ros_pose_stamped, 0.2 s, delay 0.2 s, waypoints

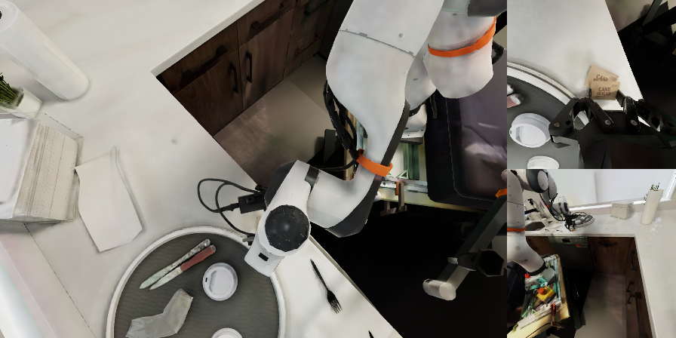R 355 491 9, -1 0 -100, -94 -34 0, 58. Camera 405 522 737, 4 -29 -96, -99 -15 0
pose: {position: {x: 0.3551, y: 0.4912, z: 0.0087}, orientation: {x: 0.818, y: -0.576, z: -0.003, w: 0.001}}
gripper: {position: 0.0583}

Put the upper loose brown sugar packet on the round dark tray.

pose: {position: {x: 0.3547, y: 0.4902, z: 0.0306}, orientation: {x: 0.816, y: -0.577, z: -0.003, w: 0.001}}
gripper: {position: 0.0198}
